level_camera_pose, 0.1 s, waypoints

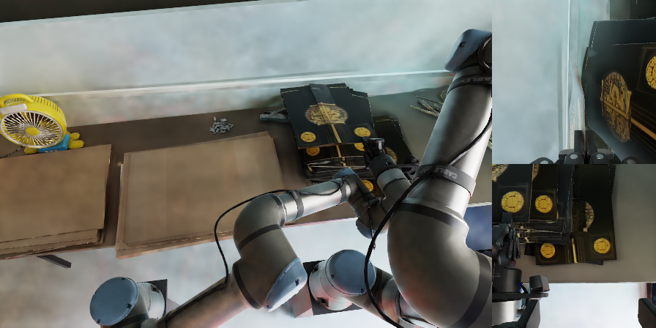R 567 593 491, -2 98 17, 99 0 11, 87. L 390 808 596, -12 24 96, 3 97 -24, 4. Camera 1024, -2 85 53, 100 2 0
R642648373498598517599500511087 L597702399488524596503597476004

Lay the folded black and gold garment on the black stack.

R642648373498599517599500511087 L610713402483526595504597475000
